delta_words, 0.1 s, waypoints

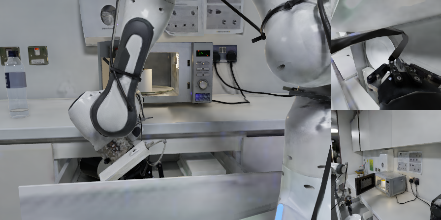R -16 389 777, 60 80 5, -79 61 -7, 22. Camera 214, 0 18 98, 100 1 0

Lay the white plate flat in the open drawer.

R right 1 up 3 tipaway 0 open 5
